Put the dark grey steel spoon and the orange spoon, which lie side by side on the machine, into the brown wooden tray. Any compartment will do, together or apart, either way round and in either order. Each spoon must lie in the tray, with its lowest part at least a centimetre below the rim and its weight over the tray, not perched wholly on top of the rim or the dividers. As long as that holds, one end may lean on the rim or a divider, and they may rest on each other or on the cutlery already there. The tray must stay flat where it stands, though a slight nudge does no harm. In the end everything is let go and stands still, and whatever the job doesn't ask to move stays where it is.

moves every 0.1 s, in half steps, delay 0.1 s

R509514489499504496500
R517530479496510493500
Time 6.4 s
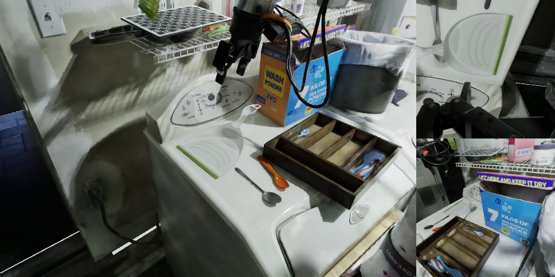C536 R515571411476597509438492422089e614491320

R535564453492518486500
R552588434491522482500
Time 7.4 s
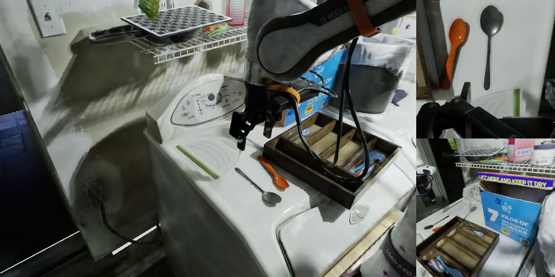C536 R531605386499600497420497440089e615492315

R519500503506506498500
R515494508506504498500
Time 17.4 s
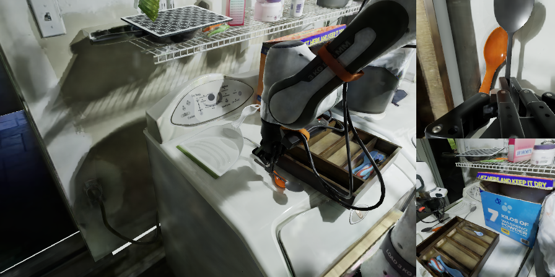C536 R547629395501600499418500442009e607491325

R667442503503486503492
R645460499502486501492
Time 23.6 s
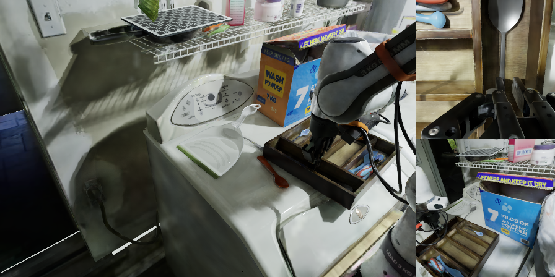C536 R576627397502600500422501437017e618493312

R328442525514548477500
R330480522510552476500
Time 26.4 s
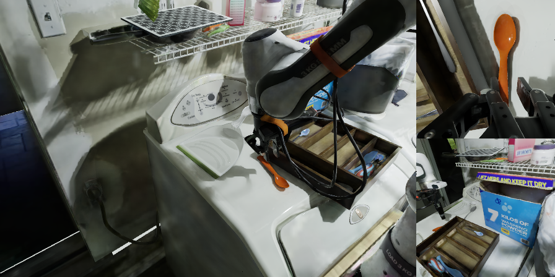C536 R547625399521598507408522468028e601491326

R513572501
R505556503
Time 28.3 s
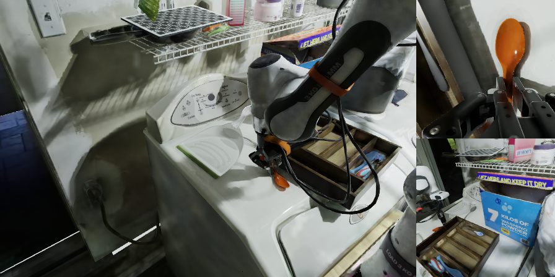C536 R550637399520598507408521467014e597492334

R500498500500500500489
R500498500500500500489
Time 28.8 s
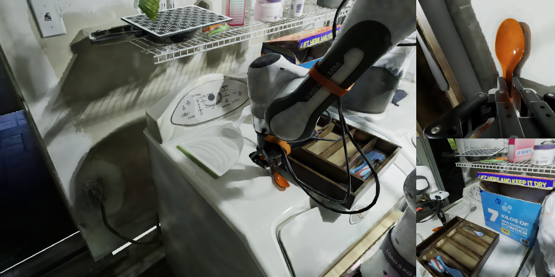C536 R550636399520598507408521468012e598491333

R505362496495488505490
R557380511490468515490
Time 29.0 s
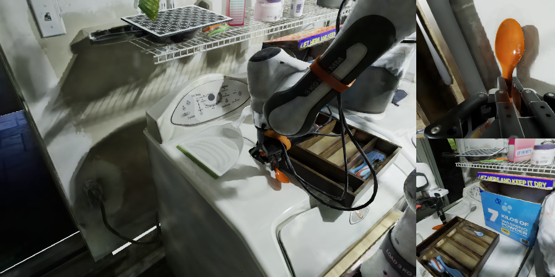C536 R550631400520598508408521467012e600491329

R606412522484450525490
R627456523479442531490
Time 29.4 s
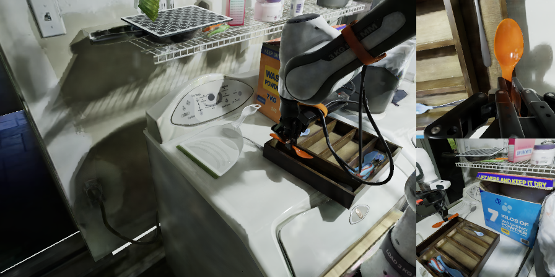C536 R564618406510599505415511448012e611491317

R524502489490472517490
R494500487495484512490
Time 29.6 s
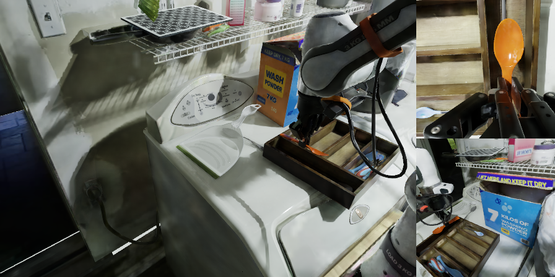C536 R571618407504600501420504440012e615492315

R482500488496490509490
R482498488498492507490
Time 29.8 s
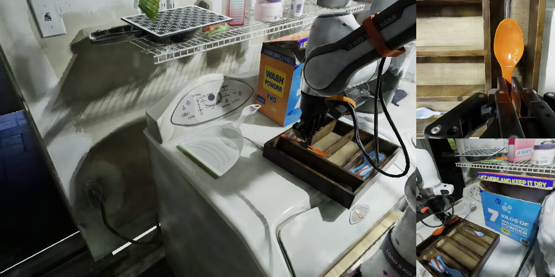C536 R572619407503600501422503437012e616492315

R485498490498494507490
R488498493498496507490
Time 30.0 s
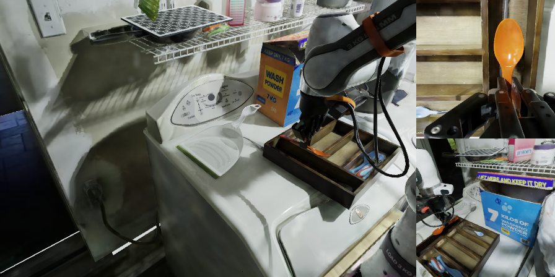C536 R571619406503600500423502436012e616492315

R495498495
hold
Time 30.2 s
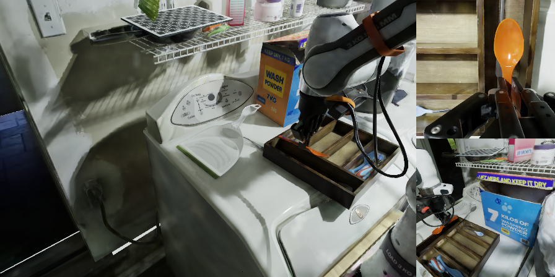C536 R570618405501600500424501435012e616492315

hold
hold
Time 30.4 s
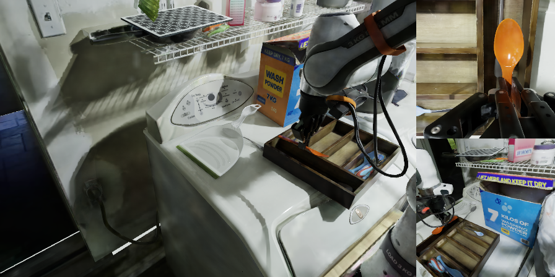C536 R570618405500600500424500435012e617492314

hold
hold
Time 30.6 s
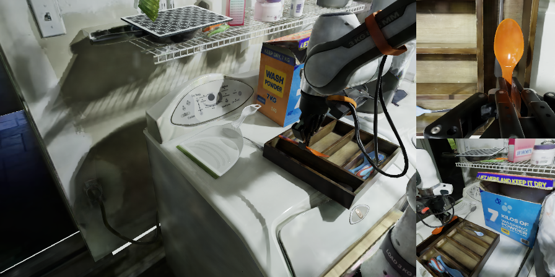C536 R570618405500600500424500435012e617492314

hold
R499522502
R497546505
R497568505
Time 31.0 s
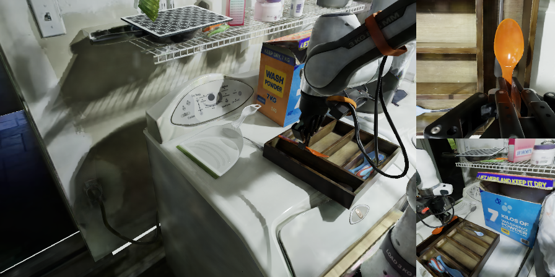C536 R570619405499600500424500435012e617492315

R499584504498504499490
R500574506
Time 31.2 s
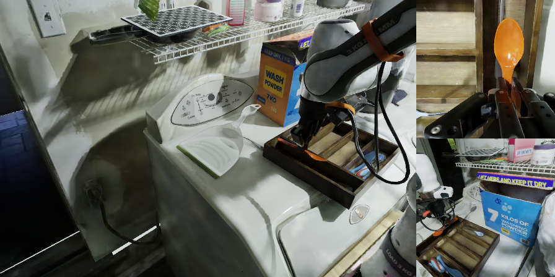C536 R570623405499600501424500435012e615492317

R500562506
R498538507
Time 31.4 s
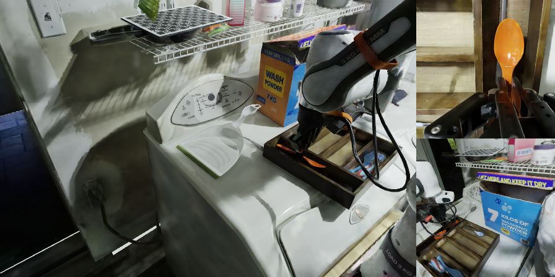C536 R570628405499600501424500435012e613491321

R498522507
R498512507
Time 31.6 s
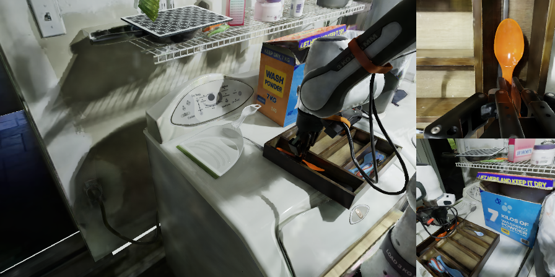C536 R570631405499600500424499435012e611491324

R498506507
R498504507
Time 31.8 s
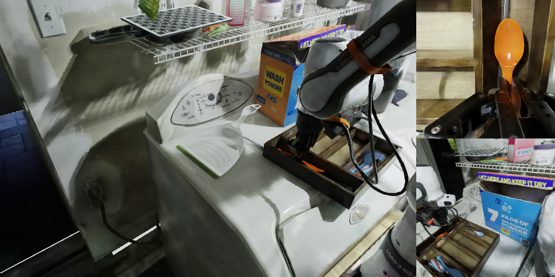C536 R570632405499600500424499435012e611491325

R498504507
R498504507
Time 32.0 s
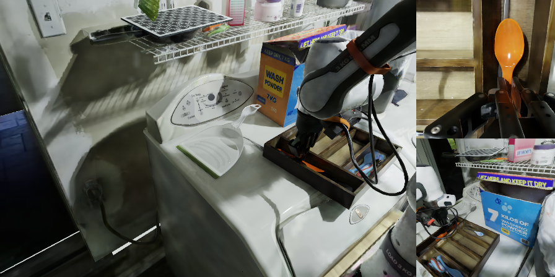C536 R570632405499600500424499435012e611491325

R498502507
R499502504
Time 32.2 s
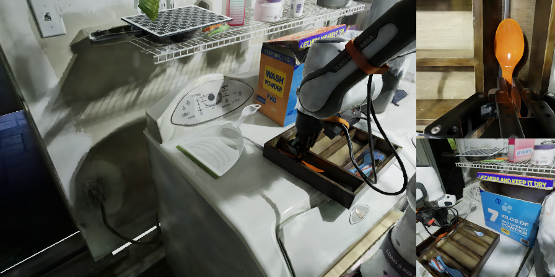C536 R570632406499600500424499436012e610491326

hold
hold
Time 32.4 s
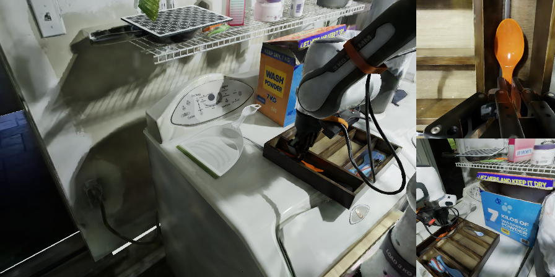C536 R570632406500600500423499436012e610491327

hold
hold
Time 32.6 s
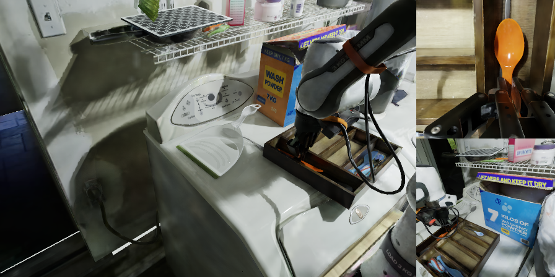C536 R570632406500600499423499436012e610491327

hold
R499498498502498499514
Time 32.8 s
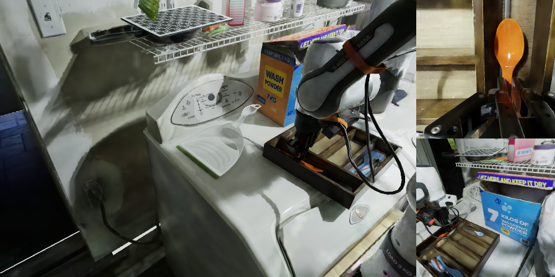C536 R570632406500600499423499436012e610491327

R499498498502498499510
R499498498502498499510
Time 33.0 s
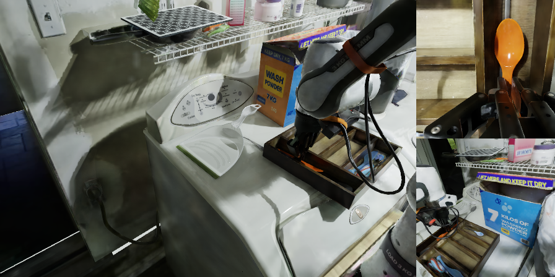C536 R570632406500600499423499436016e610491327

hold
hold
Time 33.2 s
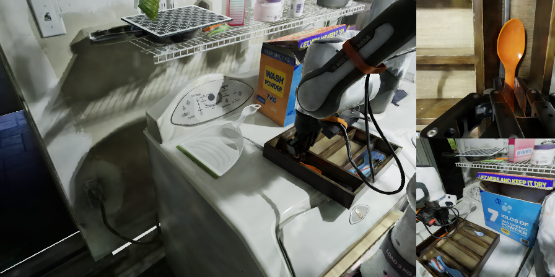C536 R570632406500600500423499436022e610491327

hold
hold
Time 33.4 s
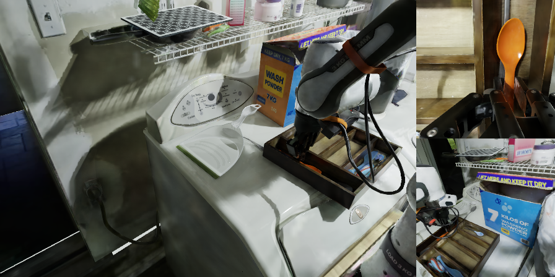C536 R569632406500600500423499436022e610491327

hold
R503498497
R503498497
R503498497
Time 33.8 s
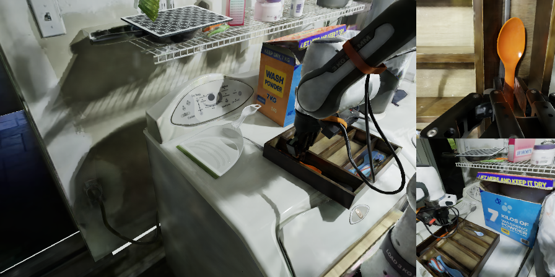C536 R569632406500600500423500436022e610491327

R503500497
R503474497
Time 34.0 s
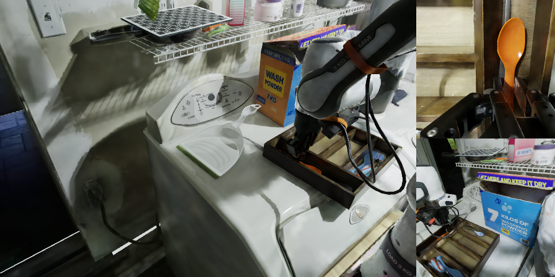C536 R569632406500600500424500435022e610491326

R501448498
R503394497
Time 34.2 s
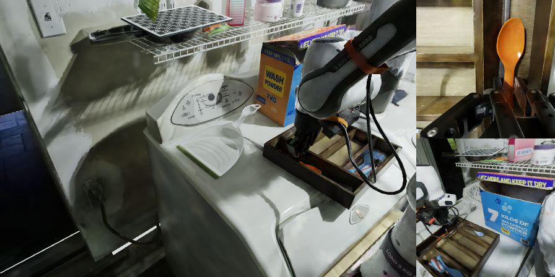C536 R569631406500600501424500435022e611491325

R504348499
R502338501
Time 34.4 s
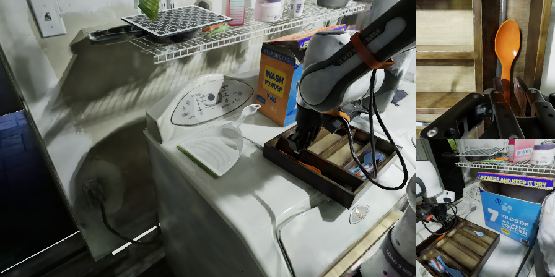C536 R569625406500600500424500435022e614491320

R502346501
R501400498
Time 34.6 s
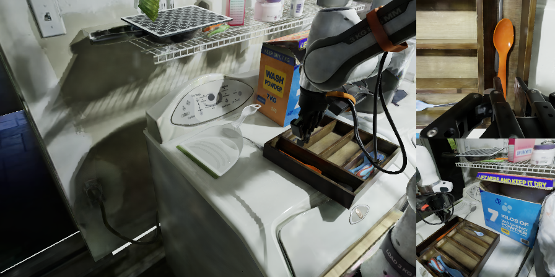C536 R569613406500600501424500436022e618493312

R501448498
R499482498493500498500
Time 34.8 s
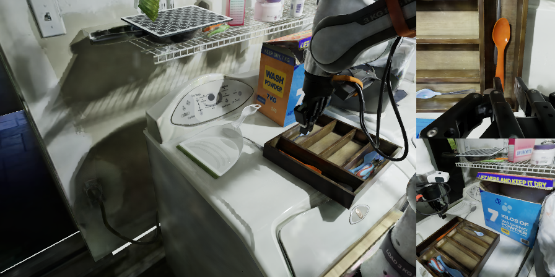C536 R570605406499600503423501436022e621495306

R500498500493500498500
R499500502493500498500
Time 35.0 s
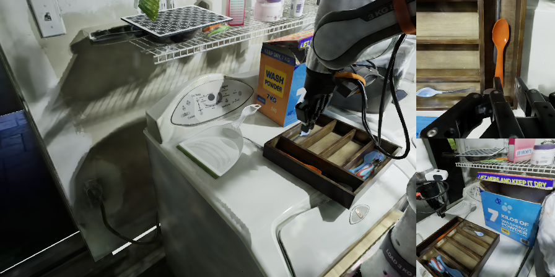C536 R570603406499600503423501436022e622495304

R497498505
R495498505
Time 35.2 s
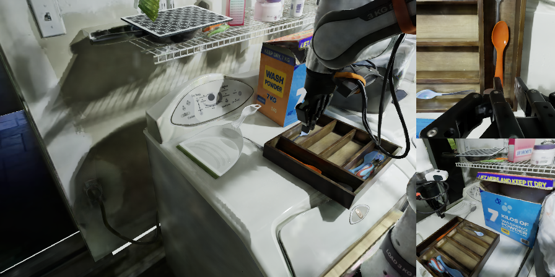C536 R570604405500600501423501436022e622495305

R495498505
R497500503
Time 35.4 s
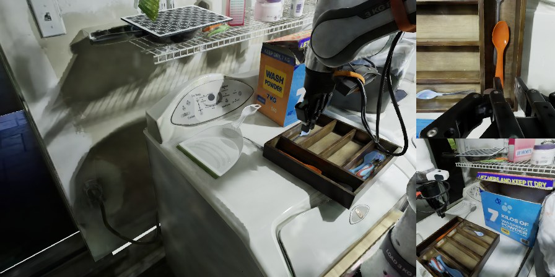C536 R570603406500600501423501436022e621495306

hold
hold
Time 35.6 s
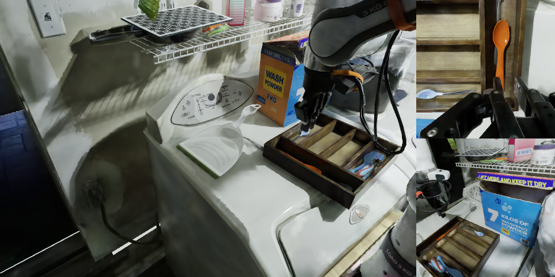C536 R570603406501600500423501436022e621494307

R497498497
R497498497
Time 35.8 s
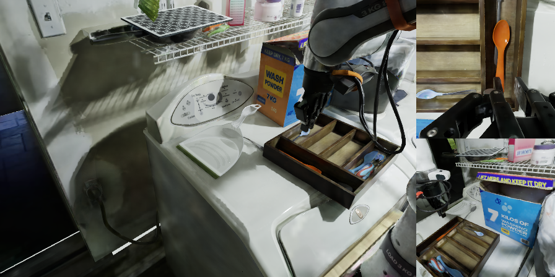C536 R570604406501600500423500436022e621494307

hold
hold
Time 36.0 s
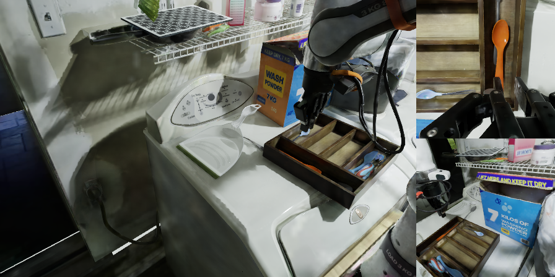C536 R570604406500600500423500436022e621494307

hold
hold
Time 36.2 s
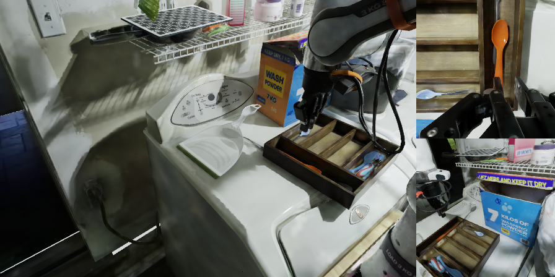C536 R569603406500600500423500436022e621494307

hold
hold
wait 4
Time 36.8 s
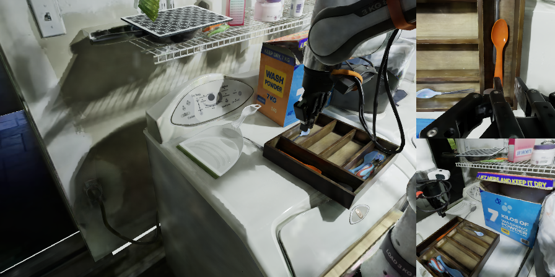C536 R569603406500600500423500436022e621494307

hold
hold
